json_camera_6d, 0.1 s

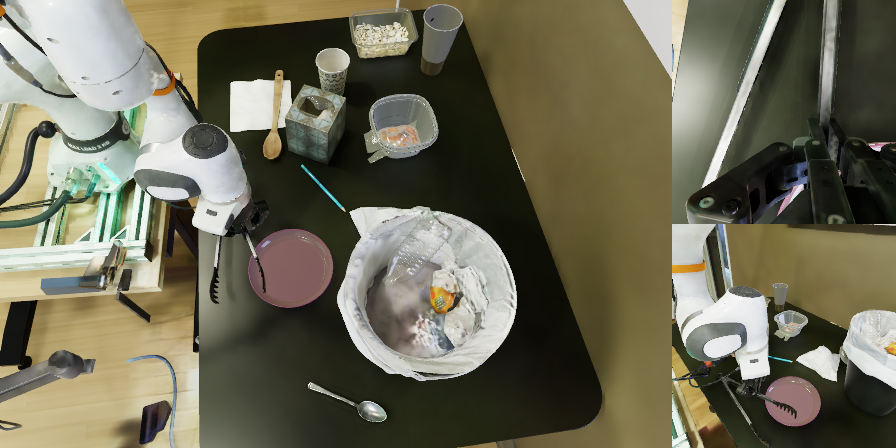R -201 19 1059, 2 43 90, 91 -38 17, 9. Camera 994, 0 -45 -89
{"arm": {"position": [-0.201, 0.019, 1.059], "rotation": [-0.417, -0.815, 0.402, 0.908, -0.384, 0.165], "gripper": 0.009}}

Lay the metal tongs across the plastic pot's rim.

{"arm": {"position": [-0.214, 0.005, 1.023], "rotation": [-0.426, -0.807, 0.408, 0.905, -0.381, 0.190], "gripper": 0.000}}
